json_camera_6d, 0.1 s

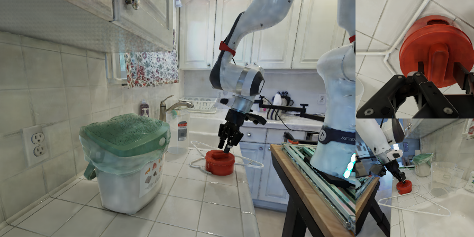R 193 126 726, -31 94 14, 26 23 -94, 46. Camera 370, 1 -97 -22
{"arm": {"position": [0.193, 0.126, 0.726], "rotation": [0.914, 0.256, 0.315, 0.259, 0.230, -0.938], "gripper": 0.046}}

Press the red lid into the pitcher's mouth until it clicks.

{"arm": {"position": [0.185, 0.137, 0.724], "rotation": [0.905, 0.270, 0.328, 0.275, 0.215, -0.937], "gripper": 0.046}}
